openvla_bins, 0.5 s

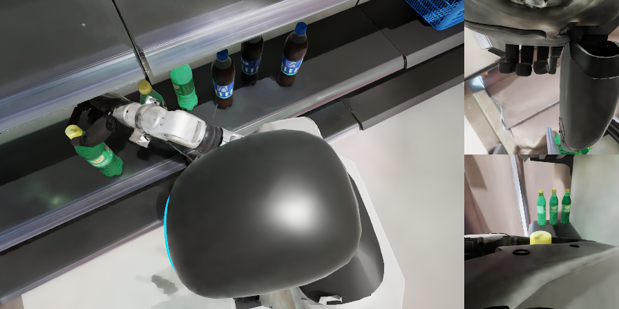R -351 -51 618, -90 42 -5, -41 -83 38, 28, tips -44 81 193, -45 124 200, -40 77 130, -64 82 125, -80 90 121. L -169 420 505, -91 -30 29, -42 72 -56, 104, tips 6 43 197, 11 170 209, 21 89 128, 40 92 130, 61 100 128. Camera 785, 0 -39 -92

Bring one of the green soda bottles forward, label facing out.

128 128 129 128 128 128 22 128 128 128 128 128 128 128 128 128 128 128 128 128 128 128 128 128 128 128 128 128 255 128 128 128 128 128 128 128 128 128 128 128 128 128 128 128
